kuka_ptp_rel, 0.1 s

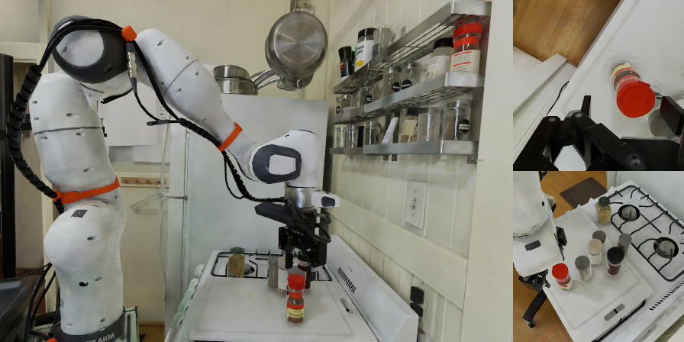R joints -5 -11 -7 -142 -3 131 -20, 450 -101 175, 3 -3 -100, -16 99 -3, 74. Camera 75 -609 467, 43 90 -7, 90 -42 5

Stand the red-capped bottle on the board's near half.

PTP_REL {A1 0.25, A2 0.05, A3 -0.23, A4 0.10, A5 0.06, A6 -0.12, A7 0.06}
